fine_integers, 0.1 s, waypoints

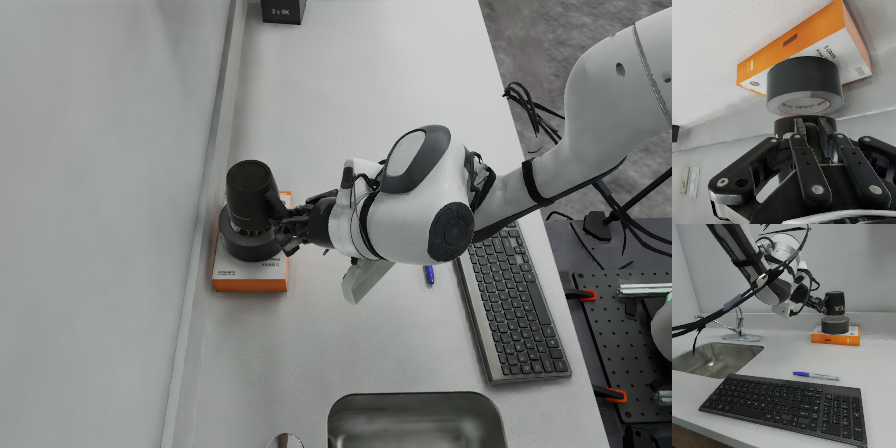R 724 -130 147, 60 -53 -60, 67 75 1, 16. Camera 665 405 865, -3 -59 -81, -100 5 0
72351,-12987,14684,8051,20927,-3857,1625

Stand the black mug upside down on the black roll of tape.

73344,-13550,14727,8049,20688,-4119,0
